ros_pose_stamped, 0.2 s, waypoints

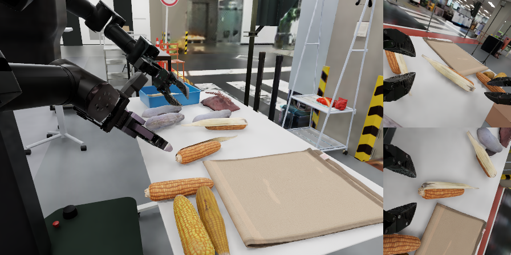R 309 -202 65, 71 12 -69, 32 -93 17, 53. L 434 54 125, 40 -80 -44, -62 12 -78, 33. Camera 189 -874 426, 26 88 -40, 96 -28 0
right_pose: {position: {x: 0.3087, y: -0.2019, z: 0.0655}, orientation: {x: 0.902, y: 0.181, z: 0.391, w: 0.015}}
right_gripper: {position: 0.0531}
left_pose: {position: {x: 0.4340, y: 0.0544, z: 0.1245}, orientation: {x: 0.400, y: -0.750, z: 0.527, w: 0.017}}
left_gripper: {position: 0.0330}

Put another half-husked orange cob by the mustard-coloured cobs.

right_pose: {position: {x: 0.3174, y: -0.1994, z: 0.0578}, orientation: {x: 0.902, y: 0.181, z: 0.391, w: 0.015}}
right_gripper: {position: 0.0542}
left_pose: {position: {x: 0.4358, y: 0.0525, z: 0.1259}, orientation: {x: 0.397, y: -0.751, z: 0.528, w: 0.016}}
left_gripper: {position: 0.0320}
